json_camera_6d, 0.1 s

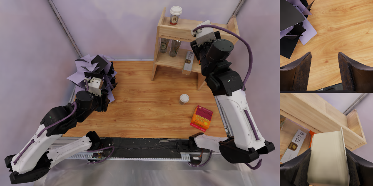R 302 -216 548, 20 -83 52, 79 -18 -59, 50. L -187 32 636, 25 -44 86, 96 23 -17, 47. Camera 855, -1 -51 -86
{"right": {"position": [0.302, -0.216, 0.548], "rotation": [-0.584, -0.527, -0.617, 0.788, -0.183, -0.588], "gripper": 0.050}, "left": {"position": [-0.187, 0.032, 0.636], "rotation": [0.121, -0.867, -0.483, 0.960, 0.226, -0.165], "gripper": 0.047}}

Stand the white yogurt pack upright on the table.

{"right": {"position": [0.288, -0.198, 0.570], "rotation": [-0.648, -0.510, -0.565, 0.730, -0.205, -0.652], "gripper": 0.038}, "left": {"position": [-0.187, 0.032, 0.637], "rotation": [0.121, -0.867, -0.483, 0.960, 0.226, -0.165], "gripper": 0.047}}
